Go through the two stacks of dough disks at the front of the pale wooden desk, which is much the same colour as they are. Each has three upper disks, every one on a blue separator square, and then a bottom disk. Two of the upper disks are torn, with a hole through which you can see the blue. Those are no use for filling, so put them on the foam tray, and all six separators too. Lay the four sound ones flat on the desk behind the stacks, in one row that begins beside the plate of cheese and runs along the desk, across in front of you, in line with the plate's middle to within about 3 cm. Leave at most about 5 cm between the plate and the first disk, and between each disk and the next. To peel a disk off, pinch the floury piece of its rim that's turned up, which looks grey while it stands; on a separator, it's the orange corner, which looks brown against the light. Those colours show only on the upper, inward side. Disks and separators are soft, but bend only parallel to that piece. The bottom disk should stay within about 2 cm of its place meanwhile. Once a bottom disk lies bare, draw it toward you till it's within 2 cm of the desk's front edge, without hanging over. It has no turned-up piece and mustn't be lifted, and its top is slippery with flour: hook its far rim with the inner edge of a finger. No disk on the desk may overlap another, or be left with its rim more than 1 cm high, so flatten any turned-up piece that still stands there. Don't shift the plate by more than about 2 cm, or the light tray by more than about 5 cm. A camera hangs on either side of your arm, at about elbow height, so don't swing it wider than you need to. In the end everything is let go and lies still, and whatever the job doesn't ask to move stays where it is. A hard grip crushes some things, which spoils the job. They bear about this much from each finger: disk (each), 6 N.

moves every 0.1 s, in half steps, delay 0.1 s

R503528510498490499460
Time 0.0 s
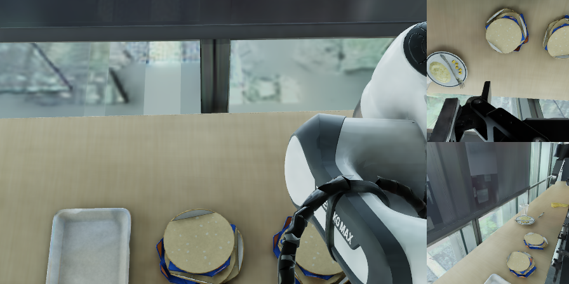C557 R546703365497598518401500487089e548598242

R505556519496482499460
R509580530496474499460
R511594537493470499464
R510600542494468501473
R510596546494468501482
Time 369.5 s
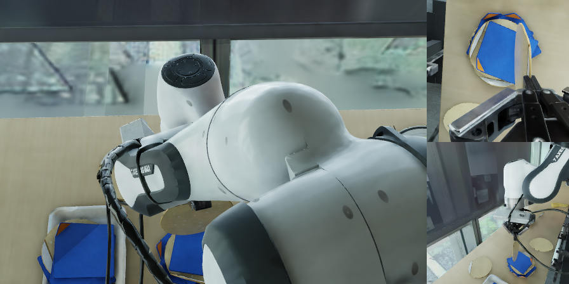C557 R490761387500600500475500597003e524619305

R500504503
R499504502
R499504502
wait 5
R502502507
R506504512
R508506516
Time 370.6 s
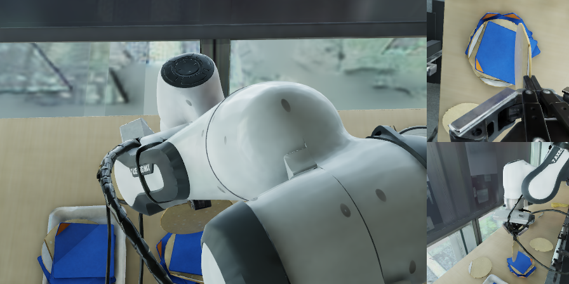C557 R490762388500600500475500597003e523619306

R511508519
R511508519
R511508519
R509506515
R507504508
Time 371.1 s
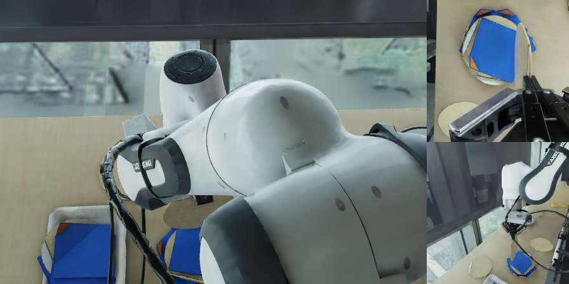C557 R491763391500600500476500597003e523621307

R505502504
R504500501
R504500501
R504498501
R504500501
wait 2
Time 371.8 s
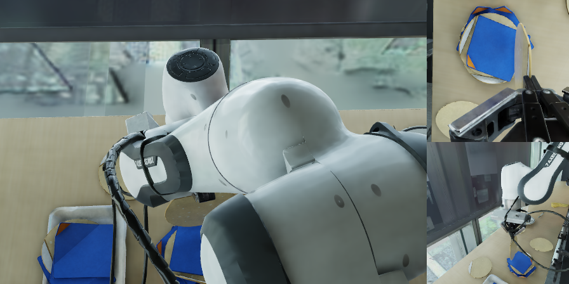C557 R492763392500600500476500597003e523621308

R498500496
R497500495
R495498496
R497498498
hold
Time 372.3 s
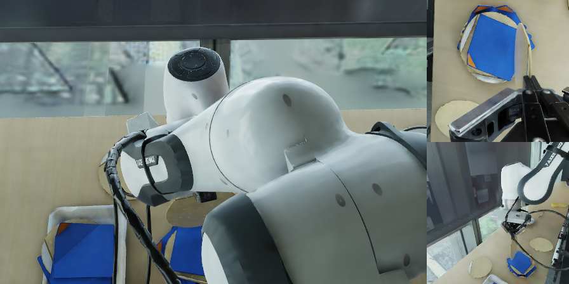C557 R492763392500600500475500597003e523621308

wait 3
R502502504
R504504511
R506506515
R506508518
R505510519
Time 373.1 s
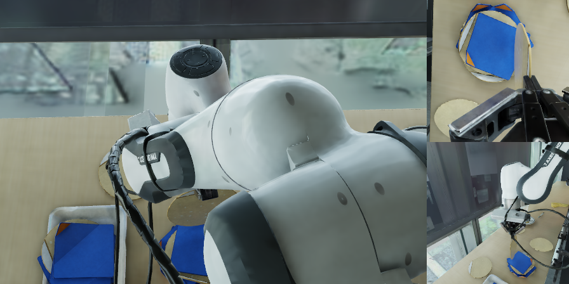C557 R493763393500600500475500597003e524622309

R505510519
R503510515
R500508510
R498506506
R496504502
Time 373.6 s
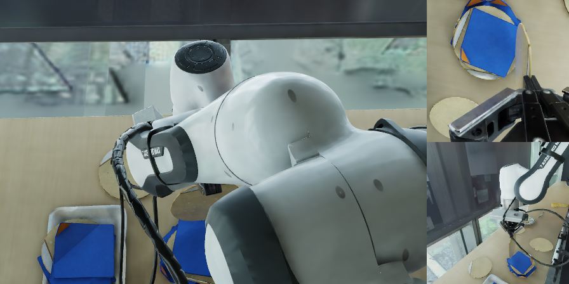C557 R494764396500600500475500597003e524623310

R496502502
hold
hold
R502504507
R504506511
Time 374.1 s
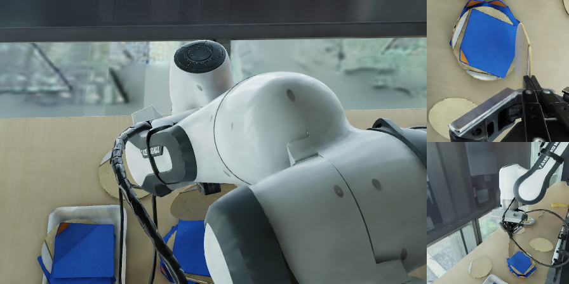C557 R494765396500600500475500597003e524624311

R508506516
R511508519
R511508519
R511508519
R507506513
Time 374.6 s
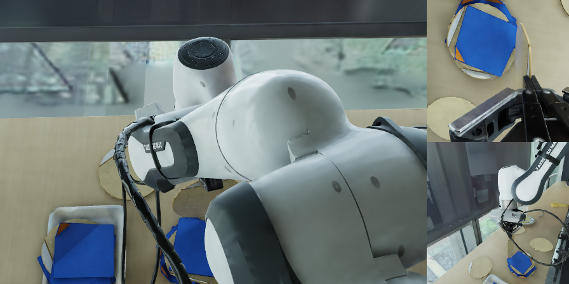C557 R495766398500600500475500597003e524625312

R505502509
R502500504
hold
hold
hold
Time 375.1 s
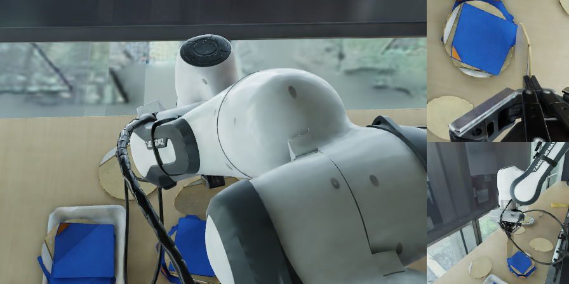C557 R495766400499600500475500597003e524626313

R505502507
R507504513
R509506517
R511508519
R509510520
R509510520
R506506515
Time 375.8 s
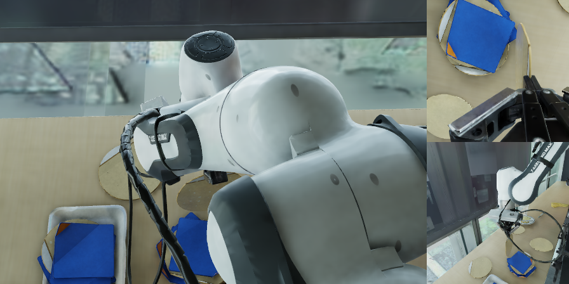C557 R497767402499600499475500597003e525628314

R504504511
R503502505
hold
hold
hold
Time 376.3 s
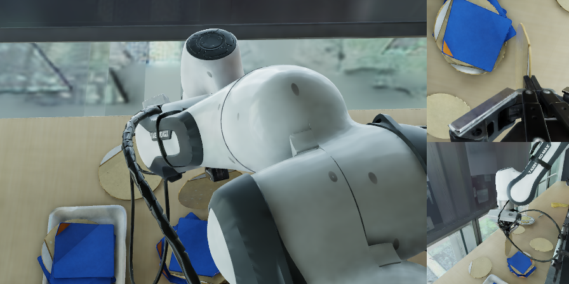C557 R497768404499600499475500597003e525629316

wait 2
R499506507
R498510512
R498512516
R496514518
R496514518
R496514518
R497510513
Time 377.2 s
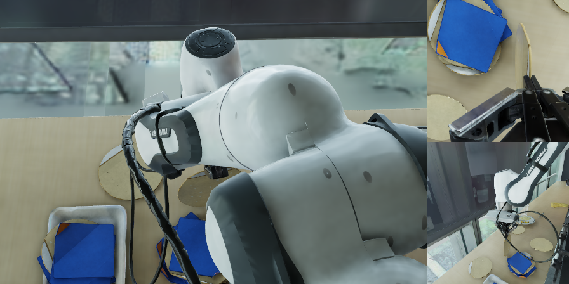C557 R497770406499600499475500597003e524631317

R498508509
R499504507
hold
hold
hold
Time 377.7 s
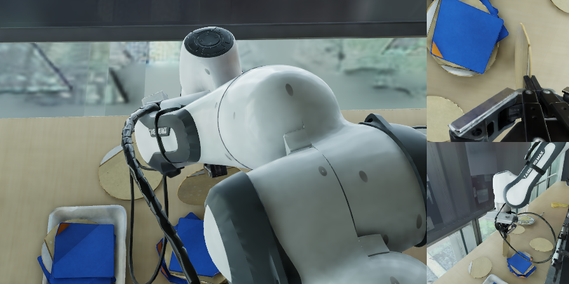C557 R496771407500600499475500597003e524633318

hold
R499504504
R498508509
R497512513
R496514518
R496516518
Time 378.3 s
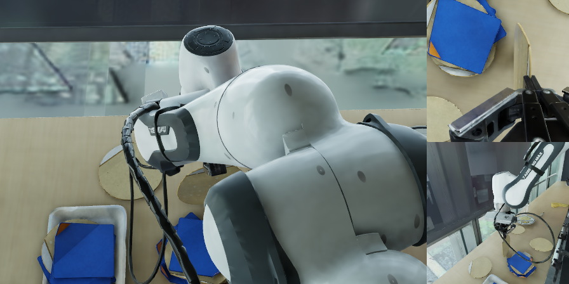C557 R496772409499600500475500597003e524634319

R496516518
R497514513
R498508509
R498504506
hold
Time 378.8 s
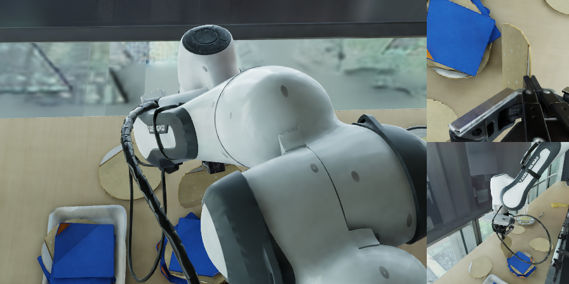C557 R496774411500600499475500597003e523637321

hold
hold
hold
R499506504
R498510509
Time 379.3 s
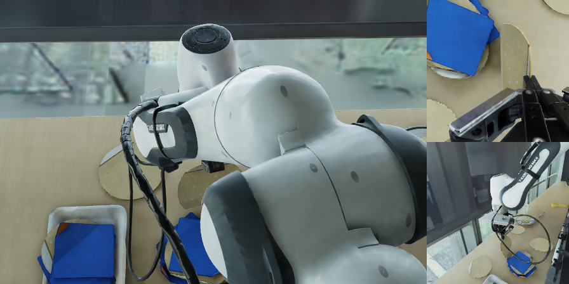C557 R495774411500600500475500597003e523637321

R497514513
R496514518
R496514518
R495514519
R496512515
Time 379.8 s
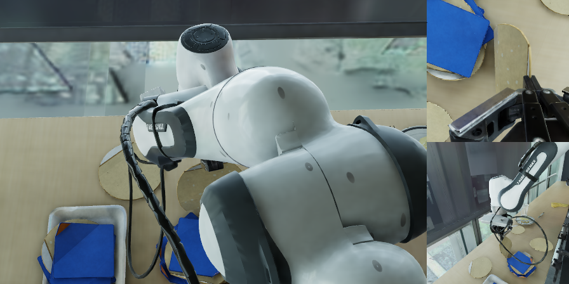C557 R495776413500600499475500597003e523640322

R497508510
R499504507
hold
hold
hold
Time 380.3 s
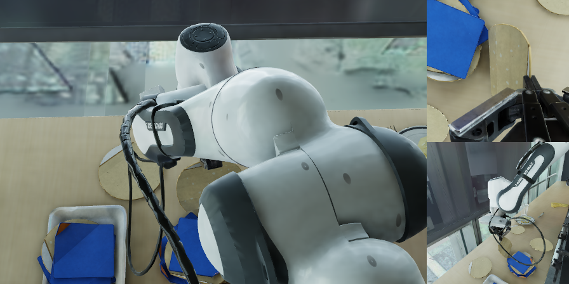C557 R495777415500600500475500597003e522642323

hold
hold
R498506503
R495510509
R494512513
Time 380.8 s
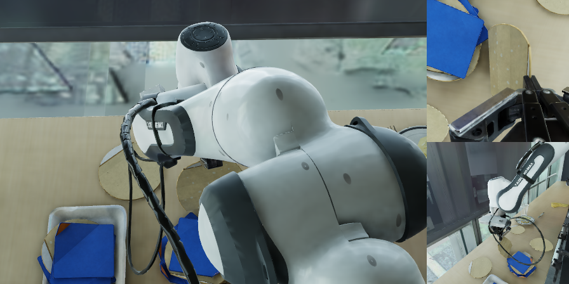C557 R495777415500600500475500597003e522642323

R495514516
R495514516
R495514519
R496512515
R497508510
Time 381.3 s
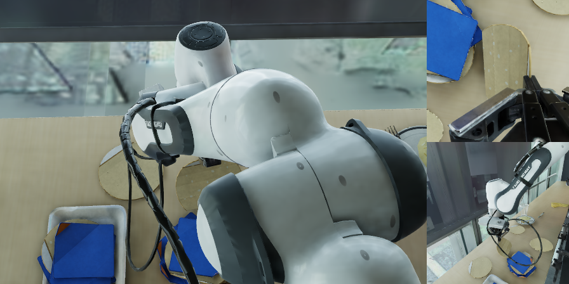C557 R494779417500600499475500597003e522645325

R498504506
hold
hold
hold
hold
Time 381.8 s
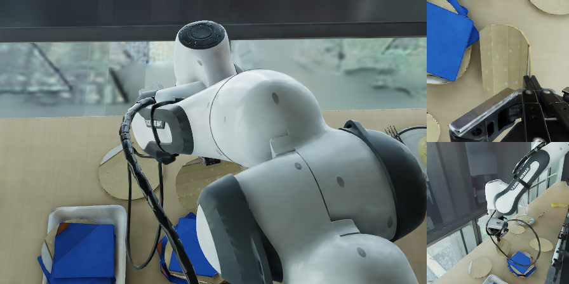C557 R494780419500600500475500597003e522647325

R498506506
R495510509
R494512513
R495514516
R495516516
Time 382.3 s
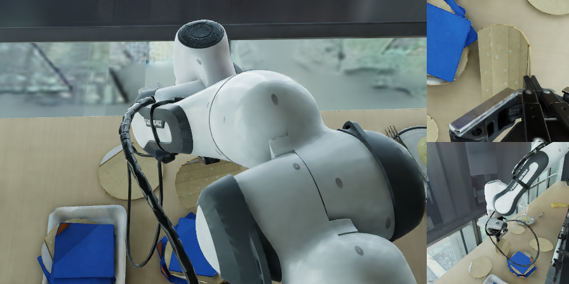C557 R493781420500600499475500597003e522648326

R493516518
R496512515
R497508510
R498504506
hold
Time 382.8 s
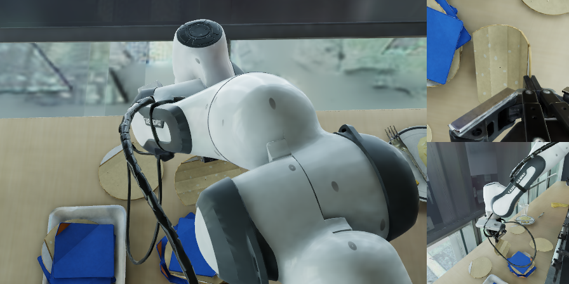C557 R493783422500600500475500597003e521651327

hold
hold
hold
R496504505
R495508509
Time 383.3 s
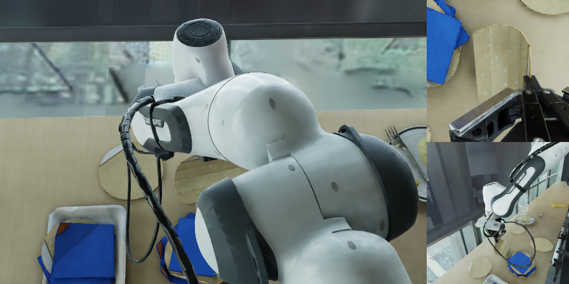C557 R493783422500600500475500597003e521652327

R494512513
R495514516
R493516518
R493516518
R494512513
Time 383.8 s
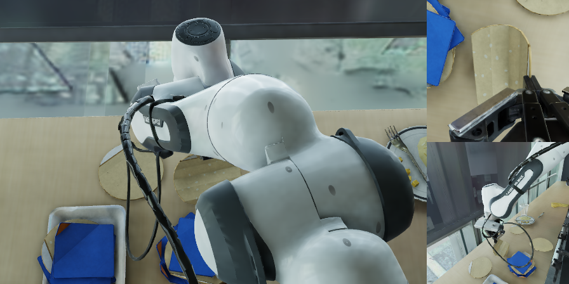C557 R492785424500600499475501597003e521655328

R497508510
R497504508
R496500505
hold
hold
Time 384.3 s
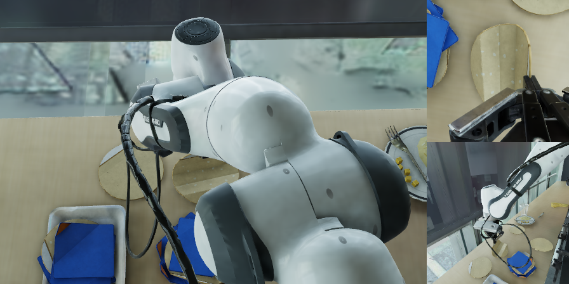C557 R492786426500600499475500597003e521657329

hold
hold
hold
R499506504
R498510509
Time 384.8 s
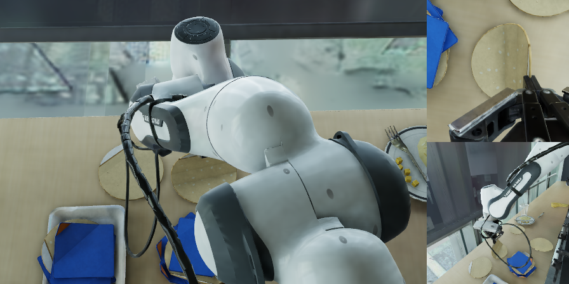C557 R492786426500600499475500597003e521658329

R497512513
R496514518
R495516519
R495516519
R496512515
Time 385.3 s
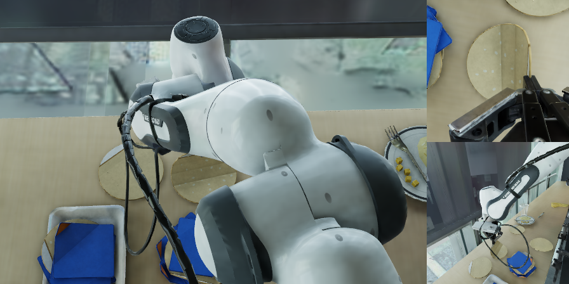C557 R491788428500600499475501597003e521661330

R498508512
R498504509
R498500506
R498498503
hold
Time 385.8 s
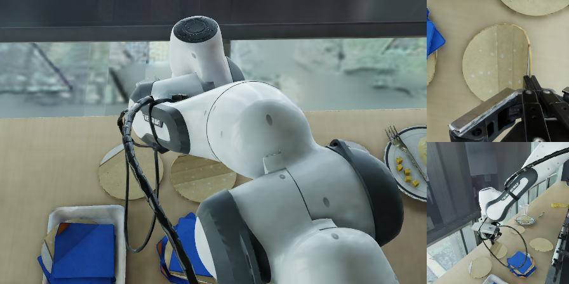C557 R491789429499600499475500597003e521664331

hold
hold
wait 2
R500500500501500498537
R500500500501500498537
R500500500501500498535
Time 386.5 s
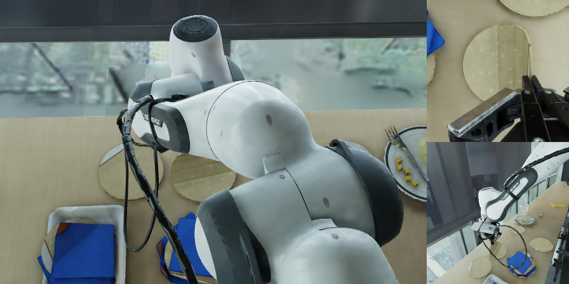C557 R491789429499600499475500597009e521664331

R500500500501500498526
R500500500501500498517
R500500500501500498508
hold
hold
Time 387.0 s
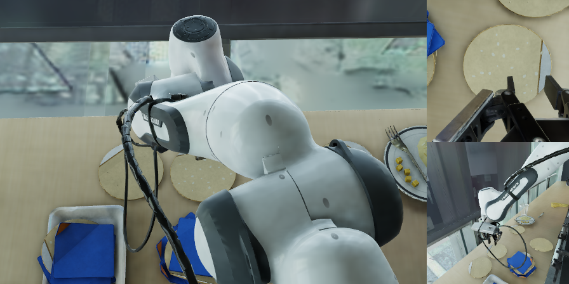C557 R490789429499600499475500597040e521664331

hold
R504500501
R504500501
R504500501
R504500501
R505518507
R503534510
R501534511
R498538516
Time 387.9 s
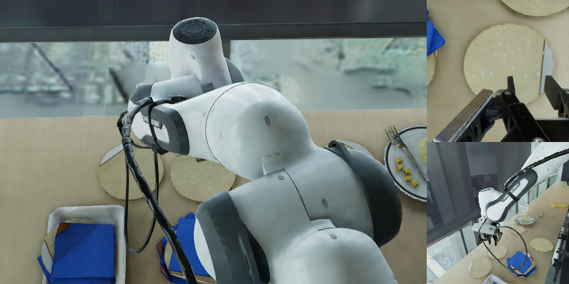C557 R491791429500600499475501597040e521665331

R497536520
R497532520
R497530520
R498520519
R498518516
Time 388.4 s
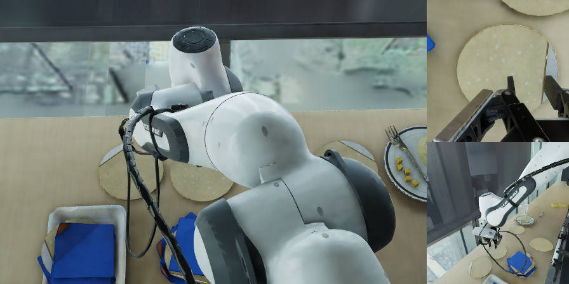C557 R491797430500600499475501597040e520671331

R499518514
R498520512
R500518510
R500514510
R500510510
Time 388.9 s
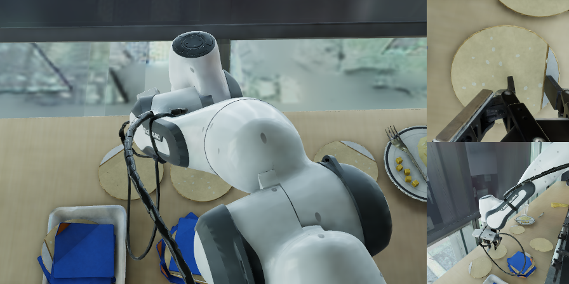C557 R491800430500600500474500597040e520674332

R500506510
R501504508
R501502508
R502502507
R502502507
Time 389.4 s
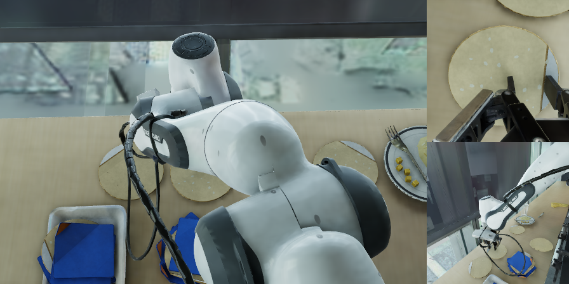C557 R490801431500600500474500597040e520676332

R502502504
hold
hold
hold
R501498496
